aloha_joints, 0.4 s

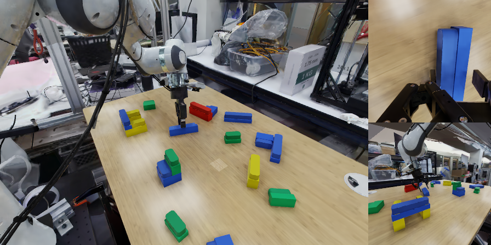R joints 10 44 18 -91 -28 113 -119, 576 209 40, -17 -34 -93, -32 -87 38, 56. Camera 224 -384 508, 44 71 -56, 83 -55 -5
[0.175, 0.767, 0.319, -1.585, -0.495, 1.973, -2.070, 0.64]

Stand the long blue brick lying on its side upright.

[0.182, 0.769, 0.301, -1.615, -0.526, 2.022, -2.045, 0.64]
